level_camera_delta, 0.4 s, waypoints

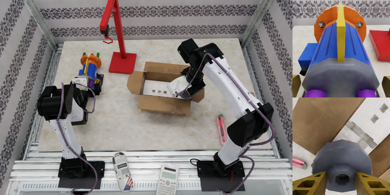R 161 732 455, -6 99 12, -49 -13 86, 32. L -323 893 606, 4 19 98, 100 0 -4, 92. Camera 956, -2 87 49, 100 2 0

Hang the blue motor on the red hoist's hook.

R395531557509490508468 L498502502500497500501
